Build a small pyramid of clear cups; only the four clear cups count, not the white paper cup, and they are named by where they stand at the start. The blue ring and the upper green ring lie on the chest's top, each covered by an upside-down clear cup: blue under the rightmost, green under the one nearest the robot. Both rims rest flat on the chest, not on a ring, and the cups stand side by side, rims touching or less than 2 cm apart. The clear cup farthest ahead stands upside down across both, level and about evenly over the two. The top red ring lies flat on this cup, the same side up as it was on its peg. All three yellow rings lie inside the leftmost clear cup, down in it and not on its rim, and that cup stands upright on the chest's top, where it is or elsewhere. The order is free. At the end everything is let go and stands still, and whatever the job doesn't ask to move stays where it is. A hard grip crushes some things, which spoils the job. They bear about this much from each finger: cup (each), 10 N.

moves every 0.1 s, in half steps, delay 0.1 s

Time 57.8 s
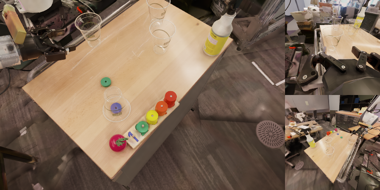C563 R441627371577531556560497420087e395507400

R506520530508494498500
R507524524508494498500
R507526520506494498500
R507522512504496498500
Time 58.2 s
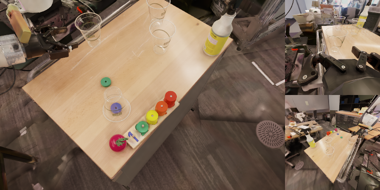C563 R441629375576529558560500420087e395508399

R506522508
R508522505
R508524504
R510526503
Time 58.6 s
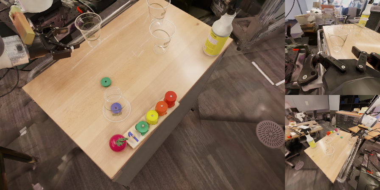C563 R442631377575529559561502421087e396509398

R512524501
R512520497
R510516495
R510512493
